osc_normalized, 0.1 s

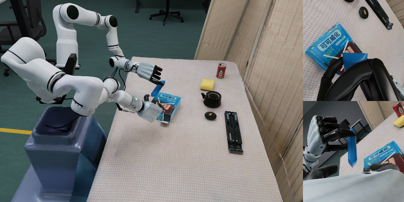R 398 44 138, 15 99 -3, 76 -13 -64, 58, tips -13 88 133, -21 136 149, -28 76 93, -40 83 74, -56 82 64. L 435 149 163, 57 -26 -78, 36 -78 52, 36, tips 22 92 122, 39 121 144, 35 79 83, 45 82 66, 66 81 64. Camera 428 -874 854, -3 79 -62, 100 4 0

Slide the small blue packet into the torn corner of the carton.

[0.000, 0.017, -0.002, 0.010, 0.013, 0.001, -0.05, 0.000, 0.000, 0.000, 0.000, 0.000, 0.000, 0.000, 0.000, 0.000, 0.000, 0.000, 0.000, 0.000, 0.000, 0.000, 0.000, 0.000, 0.000, 0.000, 0.000, 0.000, 1.00, 0.000, 0.000, 0.000, 0.000, 0.000, 0.000, 0.000, 0.000, 0.000, 0.000, 0.000, 0.000, 0.000, 0.000, 0.000]
